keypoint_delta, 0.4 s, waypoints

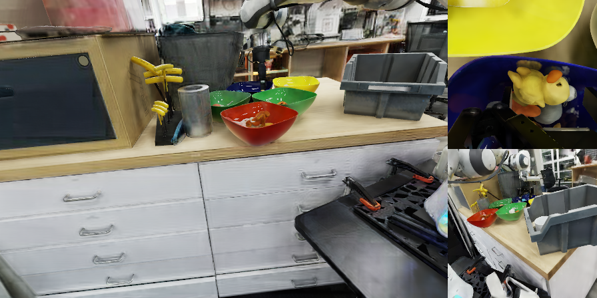R 156 238 971, 4 97 -22, -15 -21 -97, 79. Camera 309, -4 48 88, 100 8 0

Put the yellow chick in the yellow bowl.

R502521500498499499500504507
